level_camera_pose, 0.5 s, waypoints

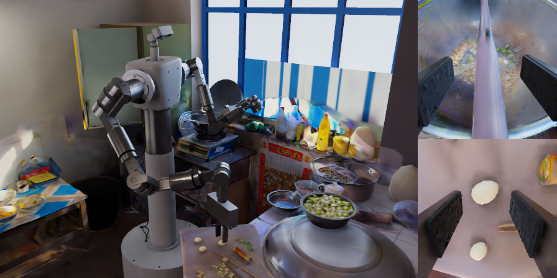R 54 929 1328, 0 100 0, 54 0 -84, 43. L 89 733 2437, -59 58 57, 69 -1 72, 62. Camera 986, 0 34 94, 100 0 0
R514732582500600500554500416043 L522683859441558557569499572062

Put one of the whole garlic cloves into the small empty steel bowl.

R514732582500600500554500416042 L539665851441558557569500572062
